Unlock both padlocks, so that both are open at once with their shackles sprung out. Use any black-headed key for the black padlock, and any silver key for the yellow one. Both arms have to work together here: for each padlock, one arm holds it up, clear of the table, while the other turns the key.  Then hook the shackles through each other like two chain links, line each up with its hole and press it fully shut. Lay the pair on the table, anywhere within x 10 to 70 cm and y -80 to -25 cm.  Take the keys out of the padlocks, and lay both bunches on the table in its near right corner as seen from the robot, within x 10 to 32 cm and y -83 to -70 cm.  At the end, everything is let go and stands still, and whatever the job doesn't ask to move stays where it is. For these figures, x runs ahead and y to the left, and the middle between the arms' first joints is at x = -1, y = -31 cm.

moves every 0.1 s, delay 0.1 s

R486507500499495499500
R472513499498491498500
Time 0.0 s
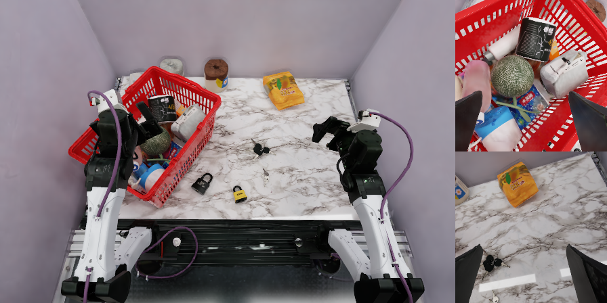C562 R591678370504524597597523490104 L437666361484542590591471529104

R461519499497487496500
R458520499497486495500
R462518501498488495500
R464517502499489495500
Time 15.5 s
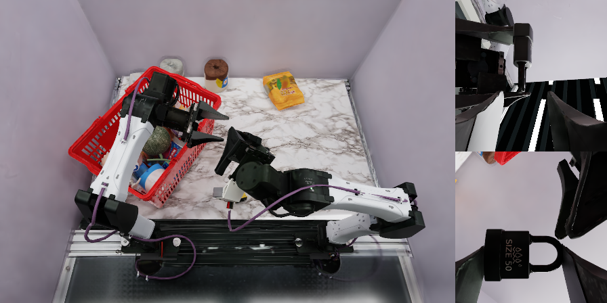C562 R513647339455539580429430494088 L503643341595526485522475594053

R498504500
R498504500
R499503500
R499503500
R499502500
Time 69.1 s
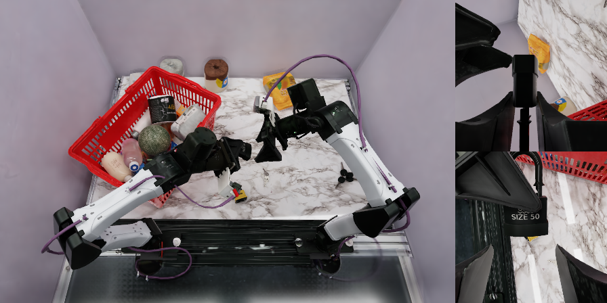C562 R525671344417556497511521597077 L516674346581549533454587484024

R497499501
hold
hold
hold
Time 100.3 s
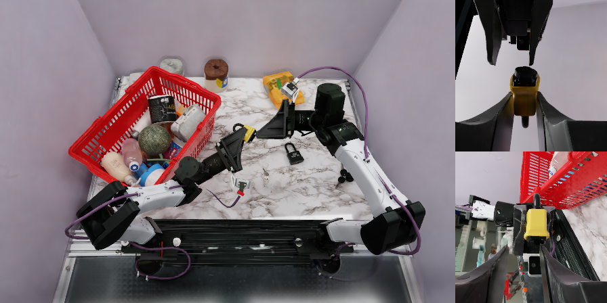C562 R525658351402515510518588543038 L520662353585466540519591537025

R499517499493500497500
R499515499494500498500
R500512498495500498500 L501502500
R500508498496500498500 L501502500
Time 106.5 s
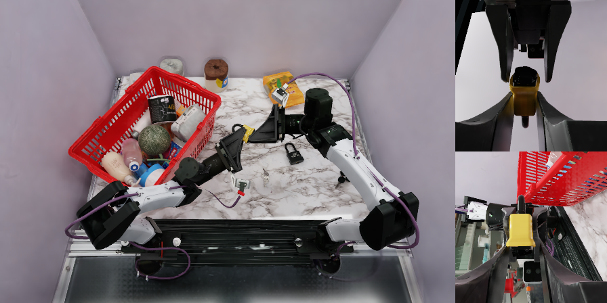C562 R521665351402516507518590539038 L519663353585467542518591537025

L500497499
L500498499
L500498499
L500498499
L500498499
L500498499
L500498499
L500498499
L500498499
L500498499
L500498499
L500498499
L500498500
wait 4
R501499500
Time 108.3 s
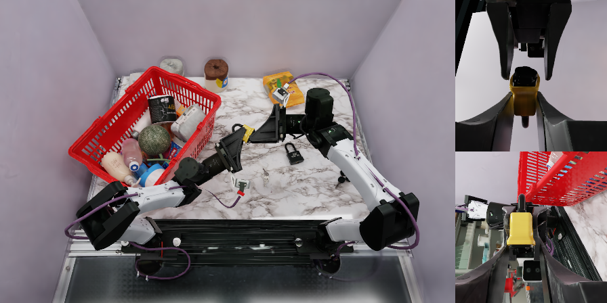C562 R521665351402516507517590539038 L519663353585467541518591537025

R503498500
R503498500
R502499500
hold
L500502500
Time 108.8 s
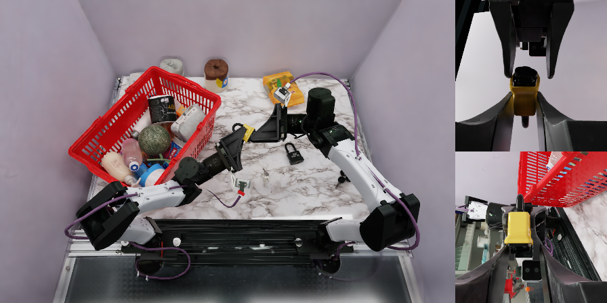C562 R522664351402516508518590540038 L520662353585466541518591537025

R500500498500500500494 L500502500
R500500498500500500494 L500502500
R500500499500500500489 L500502500
R500501500499500500489
R500502500499500499489
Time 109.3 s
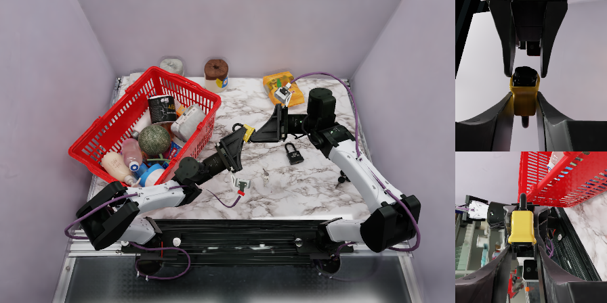C562 R522663350401515508517590540026 L520663353585467541518591537025

R499502501499500499489
R499502501499500499489
R499502501499500499494
R500502501499500499494
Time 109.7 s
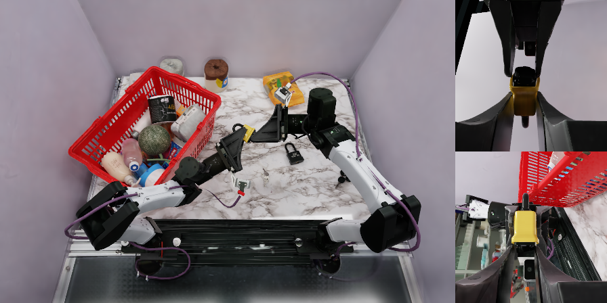C562 R522663350401515508517590540025 L520663353585467541518591537025

R501502500500505502494
R502502500501510504504
R503502499502514506500
R503501499502517507500 L498498501
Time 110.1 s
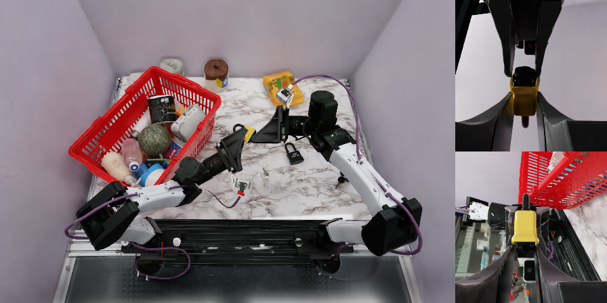C562 R523664349402513514517590541025 L521663352586468539518592536025

R502500502502518508500 L497498502
R502500504502519508500 L495498504501497498490
R502500504501519509500 L495498504501497498490
R503501504501519509500 L495498504501497498490
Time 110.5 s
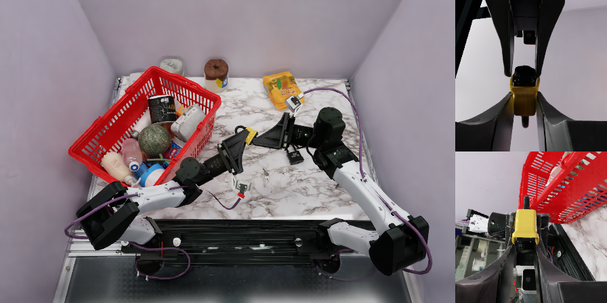C562 R524664348405505530518589541023 L521663351586468539518591536025

R503501503501519509500 L496499503
R503501503501519509500 L496499502
R503501502501519509500 L497498502
R503502502501519509500 L497499501
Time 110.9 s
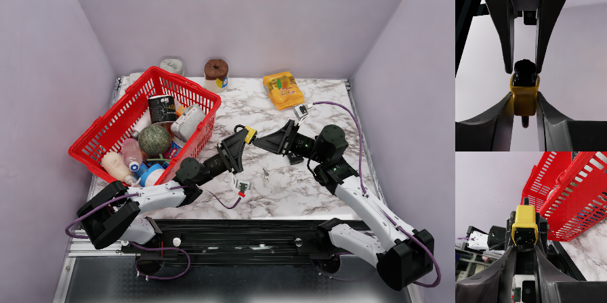C562 R525664348412497547519589541023 L521663352586467540518591537025

R504502502501518510500 L498499501
R504503501501518510500 L498499501
R504503501501518510500
R504503501501518510500
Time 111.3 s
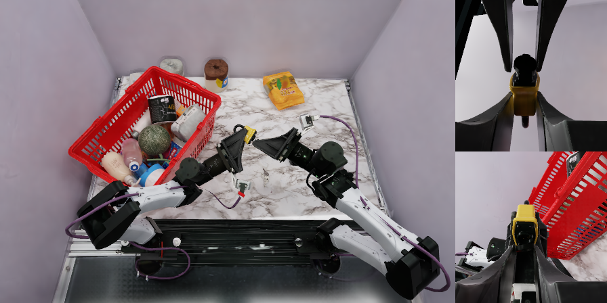C562 R526664347422489561520589541023 L520663352585467540518591537025

R504502502500513507500
R503503503499509505500
R503503503498505503500
R502504502498503502500
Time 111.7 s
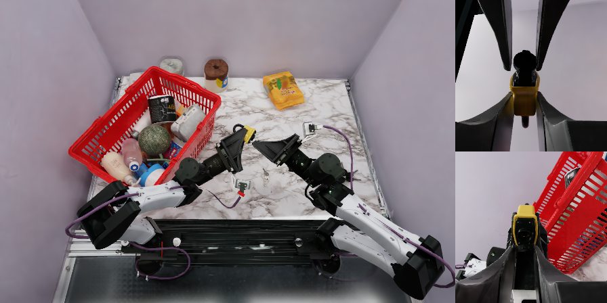C562 R526664347428484568519589541023 L520663352585466540519591538025

R503504502498502502500
R503504502498502502500
R502504502498502502500
R501504501
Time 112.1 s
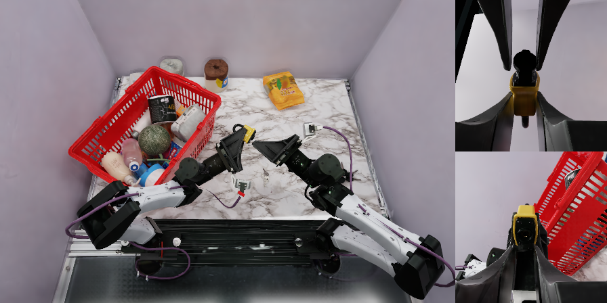C562 R526664347428484568519589541023 L520663352585466540519591538025

R501504501
R502504501
R501503501
R501503501
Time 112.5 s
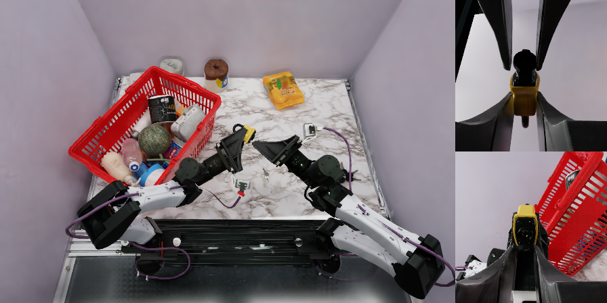C562 R526664347429483568518589541023 L520663352585466540519591537025

R501504501
R501504501498500500514
R501503501498500500514
R500503501499501499512
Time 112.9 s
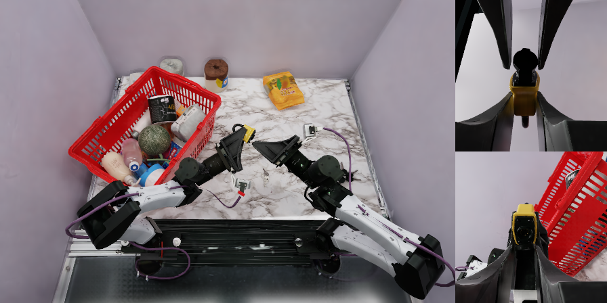C562 R526665347429484569518590540031 L519662353584465541519591538025

L505504497499502502490
L506504496499503502490
L506504496499503502490
L506504496499503502490
R503496507500497498500 L505504496499503502490
R505492513500494497500 L504504497499502502490
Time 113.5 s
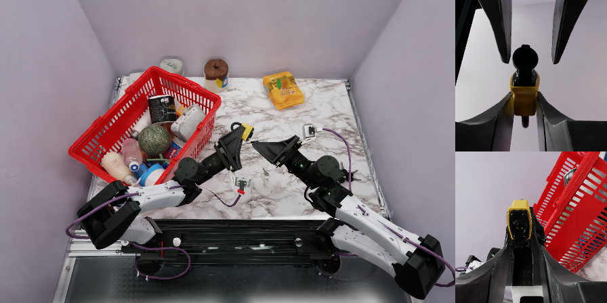C562 R526665347429485569518590539037 L519662353583464542519590538025

R507489518499491496500 L504504498
R506485518499488496500 L502501498
R501487508499487497500 L502499497
R497485499501487499500 L502499497
